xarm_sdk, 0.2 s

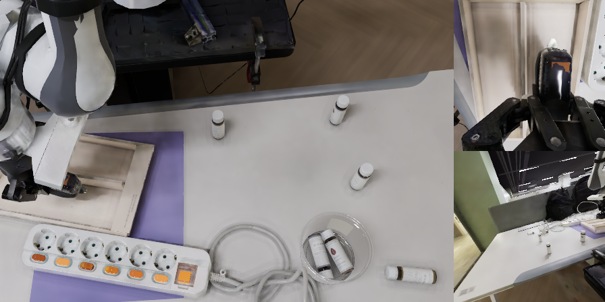R 421 -193 80, -1 -1 -100, 95 -32 -1, 35. Camera 763 73 788, -45 6 -89, 14 99 0
arm.set_servo_cartesian([420.7, -193.3, 79.7, -179.5, 1.1, 71.1])
arm.set_gripper_position(330)

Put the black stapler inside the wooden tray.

arm.set_servo_cartesian([428.7, -190.8, 81.8, -179.9, -0.1, 71.8])
arm.set_gripper_position(0)
